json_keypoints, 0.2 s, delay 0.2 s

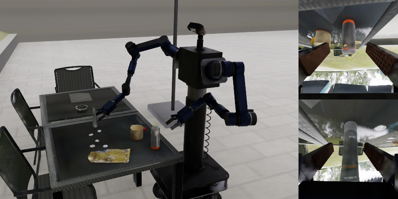R 661 -276 63, 83 30 -47, -34 94 0, 68. L 260 193 140, 83 -4 -56, 4 100 0, 74. Camera 941 1675 922, -32 -88 -34, -94 34 0
{"right": {"points": [561.2, -311.3, 119.4, 675.8, -317.2, 63.1, 646.0, -234.1, 62.9]}, "left": {"points": [159.9, 197.2, 206.8, 261.6, 239.8, 140.1, 257.5, 146.0, 140.1]}}

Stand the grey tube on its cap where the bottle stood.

{"right": {"points": [575.4, -304.5, 112.0, 687.8, -304.0, 55.7, 662.5, -233.5, 55.5]}, "left": {"points": [160.3, 198.5, 204.8, 261.6, 242.4, 137.7, 258.1, 147.1, 137.9]}}
